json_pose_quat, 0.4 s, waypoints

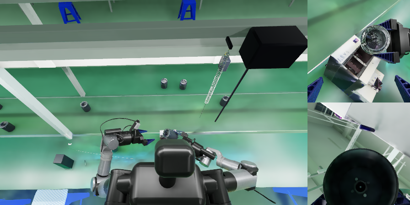R 356 -59 222, 58 82 0, -70 50 -51, 69. L 336 91 271, 33 -83 -44, -74 -52 42, 103. Camera -107 36 1345, 55 2 -83, 0 -100 -3
{"right": {"position": [0.356, -0.059, 0.222], "rotation": [0.693, -0.478, 0.519, 0.150], "gripper": 0.069}, "left": {"position": [0.336, 0.091, 0.271], "rotation": [0.393, 0.798, -0.293, 0.351], "gripper": 0.103}}

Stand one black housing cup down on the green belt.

{"right": {"position": [0.357, -0.060, 0.221], "rotation": [0.694, -0.474, 0.520, 0.152], "gripper": 0.047}, "left": {"rotation": [0.393, 0.797, -0.294, 0.351]}}
